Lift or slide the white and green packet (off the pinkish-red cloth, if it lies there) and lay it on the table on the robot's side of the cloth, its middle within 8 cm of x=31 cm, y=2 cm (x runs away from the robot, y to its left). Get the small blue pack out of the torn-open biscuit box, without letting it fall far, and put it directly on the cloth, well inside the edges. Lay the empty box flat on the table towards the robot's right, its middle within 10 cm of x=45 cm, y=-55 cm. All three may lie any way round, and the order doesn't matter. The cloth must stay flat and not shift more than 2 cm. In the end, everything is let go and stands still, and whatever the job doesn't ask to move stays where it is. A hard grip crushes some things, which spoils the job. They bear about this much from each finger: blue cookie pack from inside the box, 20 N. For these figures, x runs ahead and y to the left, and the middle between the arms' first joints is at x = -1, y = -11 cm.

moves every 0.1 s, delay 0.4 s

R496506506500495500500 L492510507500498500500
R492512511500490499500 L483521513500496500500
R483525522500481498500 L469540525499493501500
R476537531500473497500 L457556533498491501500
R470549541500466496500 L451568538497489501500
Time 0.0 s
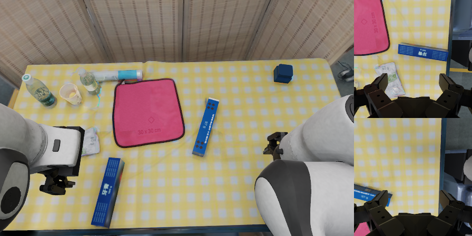C566 R557645277500600498498498400085e558559161 L434640281503600504500504400085e432559160

R467557546500461495500 L448574541496489501500
R466561549500458494494 L448575542496489501500
R465561552500457494494 L447574544495489501500
R464560554500456494494 L447571546496490501500
R464559556500456495500 L447571547496490501500
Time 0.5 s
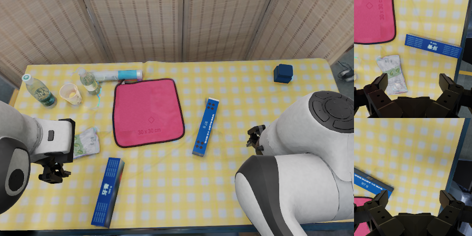C566 R550653286501600501524501403085e559555171 L422653289502600506511505401085e432555173

R464560556501457496500 L452571545496492501500
R465561556501458496500 L457572541497493501500
R468563551501463497500 L466567535498495500500
R470564547501468497500 L473561530498496499500
R476560539501476498500 L482542521
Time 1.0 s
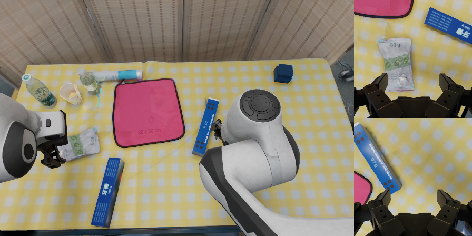C566 R537672302505600507570501429077e557551198 L404677303500600503525503403085e429552204

R480555532500481498500 L489525515
R487539522500488499500 L494512510
R492523515500493499500 L498505507
R496511510500496499500 L499502504
R497504507500497499500 L499503501
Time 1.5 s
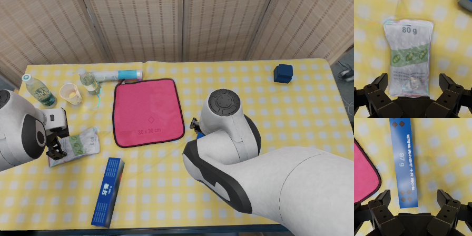C566 R526692318504599511592501461077e550556224 L393697312500600500532500405085e424558229

R498502504500497499500 L499503499
R498503502500497499500 L500503498
R499504501 L500502498
R499505500
R500504501
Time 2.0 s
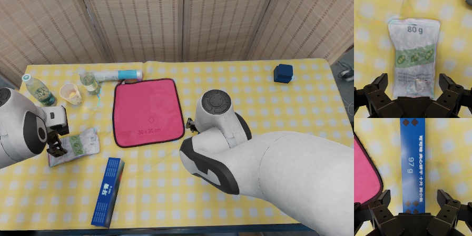C566 R524699322504599511594500467077e548560233 L392699314500600500532500405085e423560232

R500502501
hold
hold
hold
hold
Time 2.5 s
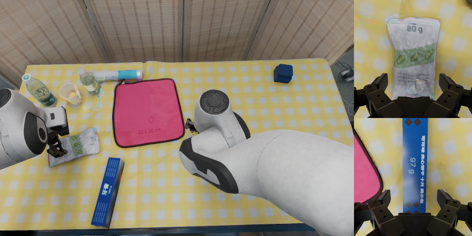C566 R523700322504599511595499470077e548561234 L392700314501600500532500405085e423560233

hold
R501505499 L503510497502500501500
R501512499 L505521495504500502500
R502518500 L508531493505500502500
R502522500 L510538493505500502500
R503524500 L510535495504500501500
R504524501 L508529498
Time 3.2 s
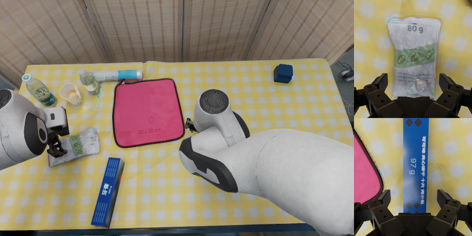C566 R523701322504599511595499470077e547561235 L392700314500600501532501405085e423560233

R504524502 L506523501
R504523503501503500500 L504518503
R503517503501503500500 L503516503
R502510503501503500500 L502516503
R501504503501503500500 L502512504
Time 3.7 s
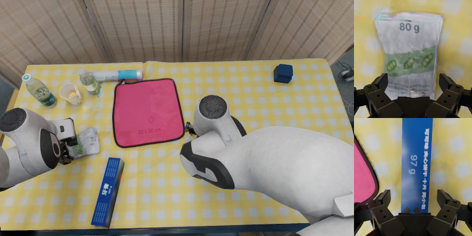C566 R523708322504599511596499471077e547564239 L394711311497600507532507406085e423563238

R500501503501503500500 L502510503
R501500503501503500500 L503508503
R501500502 L503507503
L503507503
L503507503
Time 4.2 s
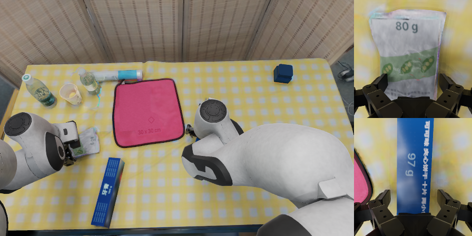C566 R524713322504599511596499471077e546566243 L394716311497600508532508406085e422565242

L503506503
L503505502
L502504501
L502503499
L502502499
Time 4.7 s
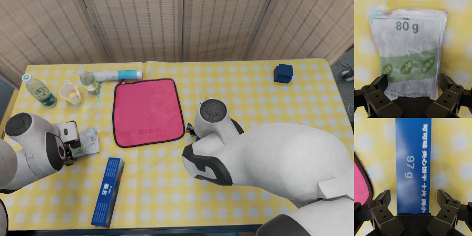C566 R524712322504599511595500469077e546566243 L394716312497600508532508406085e422566242

L502501499
L502501498
L502500498
L502500498
L502499498498501500491
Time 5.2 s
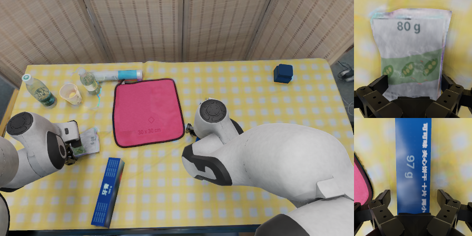C566 R524713322504599511595500468077e546567243 L394717312498600508532508406085e421567243

L501498498497501500491
R500500500500500500482 L501497498496501499483
L500500500500500500500
R500500500500500500504 L500500500500500500504
R500500500500500500512 L499501500501500501510
R500500500500500500515 L499501501501500501508
R500500500500500500506 L498499501
L498498502
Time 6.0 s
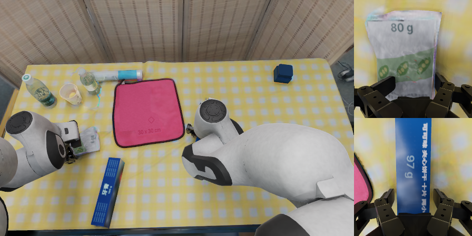C566 R524713322504599511595500469063e546567243 L395717312499600506532506405067e421566243

L498498502
L498498502
R500500500500500500487 L497496502499500500500
R500500500500500500487 L497495502498499500500
R500500500500500500481 L497494502497499500495
R500500500500500500491 L497493502496499500495
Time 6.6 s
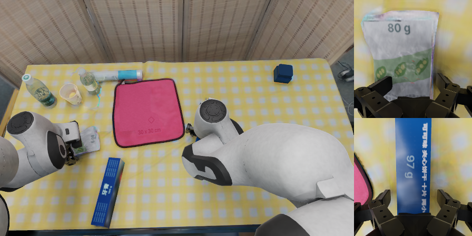C566 R524713322504599511595500469077e546567243 L395718311499600506531506405076e421567243

R500500500500500500483 L497493502496499500490
R500500500500500500491 L497493501496500500493
R500500500500500500481 L497493501497500501488
R500500500500500500489 L496493501498500501493
R500500500500500500490 L496493501498499501486
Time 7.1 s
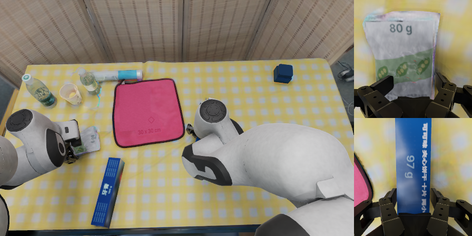C566 R524713322504599511595500469055e546567243 L395717312500600504531504405070e421567243

R500500500500500500493 L495493502499499502491
R500500500500500500493 L495493503499500502484
R500500500500500500493 L494494506500500503491
L494494506501500503484
L493495507501500503491
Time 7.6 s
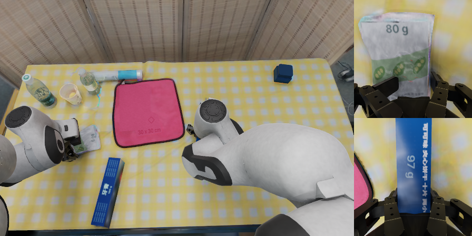C566 R524713322504599511595500469043e546567243 L396716311502600501531501405052e421566243

L493495506501499503493
L493496506502500503500
L493496506501500503500
L493496506501500503500
L493496505501499503500
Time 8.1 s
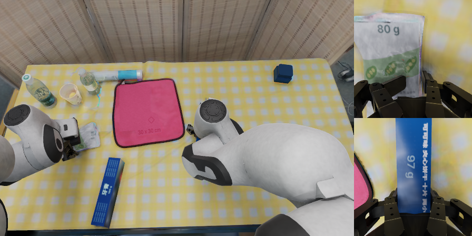C566 R524713322504599511595500469043e546567243 L396716311502600500531499405030e422566242

L495496503
L497497501
L499498499
L500499498
L500499498
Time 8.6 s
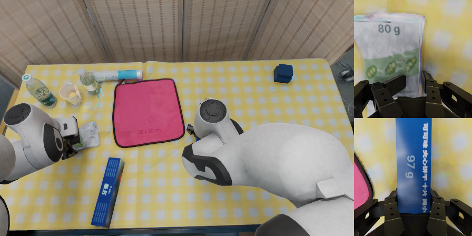C566 R524713322504599511595500469043e546567243 L395715313500600501531501405030e422566243

L500499498
L501499498
L501499498
L501499498
L501499498
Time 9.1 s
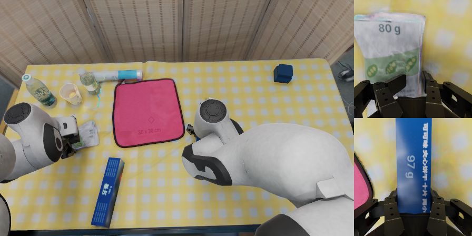C566 R524713322504599511595500469043e546567243 L394715313499600501532501405030e422566243

L501499498
L501499498
L501499498
L501499498
L501499498
L501499498
L501499498
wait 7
L500502501
L500502501
L500502501
L500502501
L500502501
L500502501
L500502501
L500502501
L500515501
L500516501
L500517501
L500516501
L500516501e496509512
L500517501
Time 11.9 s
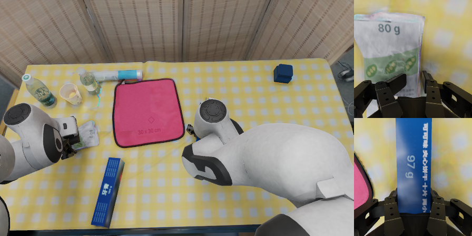C566 R524713322504599511595500469043e546567243 L394715312499600501532501405030e422566242

L499516502500500499493
L499515504500500500493
L498513506500500500487
L497514510500501500492
L496514512501501500487
L495513515501501500493e496512516
L494513517501501500488
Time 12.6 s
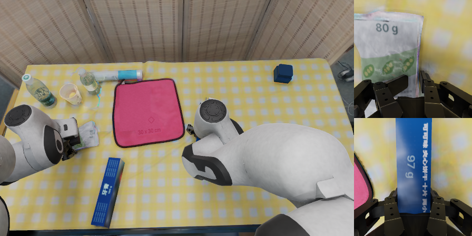C566 R524713322504599511595500469043e546567243 L395715311500600501532501405021e422566242

L494512519502501501493e496513517
L494512519502501501495
L494512518
L494512518
L494512518
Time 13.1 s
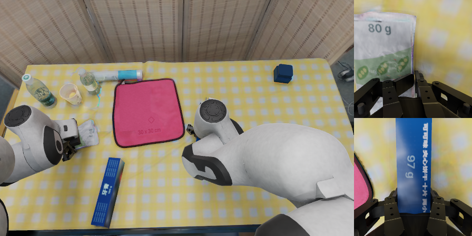C566 R524713322504599511595500469043e546567243 L395715310500600500532500405004e422566242

L494512518
L494511518
L500500500500500500497
hold
L500499500
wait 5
R500488500 L500490500
R500476500 L500480500
R500462500500499500490 L495470501501500499514
R500450498499498500490 L491460501
R496448496498491500490 L481457502501499497517
R493451495498484500490 L472457503501499495509
R490465495497477500490 L463463504501500494514
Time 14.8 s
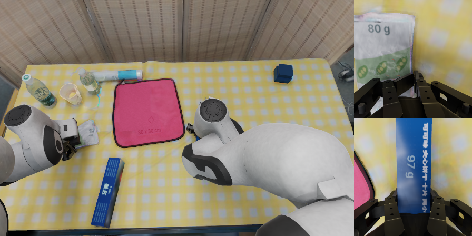C566 R524711323504599512595500469043e546566242 L395715311500600500532500405004e422565241

R488479496497472500490 L458469505502500493511
R487489496496469501490 L456479506502501492511
R486494498496468501490 L457487506503501492500
R486496499496468501490 L457495507503501492500
R485496501496468500490 L457501508502501492500
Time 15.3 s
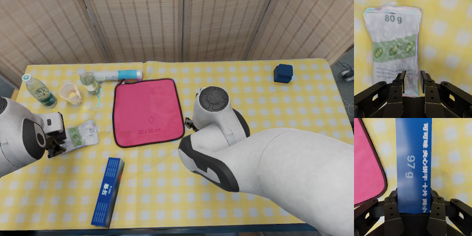C566 R522697325503599513599499483043e548561234 L387703311502600501534501406029e421561235

R484498502496468500490 L458505509502501492500
R483498502496467500490 L459507510502501492500
R484499502496471501490 L471505511502502493500
R486499502497476501490 L484502511502502495500
R491499501497484501490 L495499512502502496500
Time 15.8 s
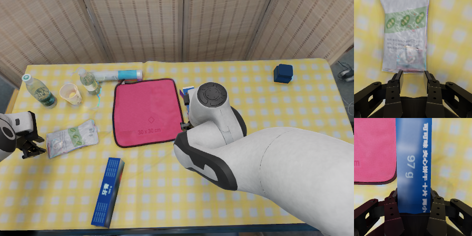C566 R517695325499599512597498522043e549560234 L370700311508600504535501406035e415562234

R495499499497491501490 L501496512502502496500
R497498498497495501490 L502495510502502496500
R498498498497497501490 L502495509502502496500
R498498497497498501490 L500496508502501497500
R498498497497498502490 L499498505
